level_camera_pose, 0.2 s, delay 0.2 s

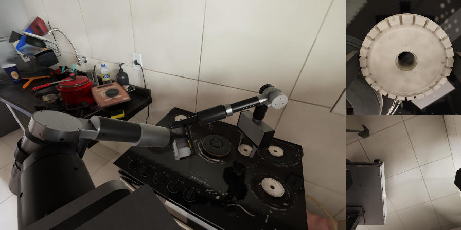R 569 519 -149, 2 100 3, 63 1 -77, 82. L 341 551 540, -1 100 0, 28 0 -96, 68. Base. Head 51 34. Camera 623, 0 56 83, 100 -1 0
R642630213502600503563501423082 L585638385499600500528500404068 B500500500 E500500

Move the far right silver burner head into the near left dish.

L559636393499600500528500404055 E499500
